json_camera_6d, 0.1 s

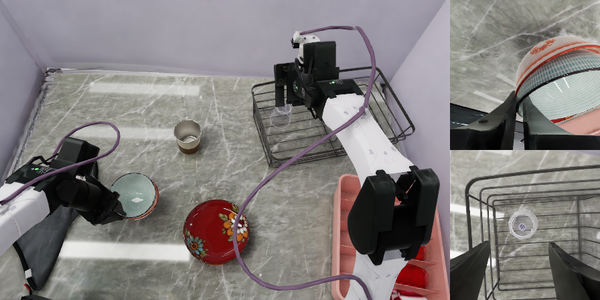R 173 -147 835, -13 -32 94, 99 -12 9, 70. L -249 147 751, 11 31 95, 60 -78 18, 10. Camera 827, 2 -49 -87
{"right": {"position": [0.173, -0.147, 0.835], "rotation": [-0.087, -0.938, -0.336, 0.988, -0.124, 0.092], "gripper": 0.070}, "left": {"position": [-0.249, 0.147, 0.751], "rotation": [-0.791, -0.548, 0.273, 0.601, -0.779, 0.179], "gripper": 0.010}}

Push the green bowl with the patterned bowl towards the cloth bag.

{"right": {"position": [0.173, -0.147, 0.835], "rotation": [-0.087, -0.938, -0.336, 0.988, -0.124, 0.092], "gripper": 0.070}, "left": {"position": [-0.262, 0.081, 0.793], "rotation": [-0.863, -0.451, 0.229, 0.489, -0.860, 0.149], "gripper": 0.000}}
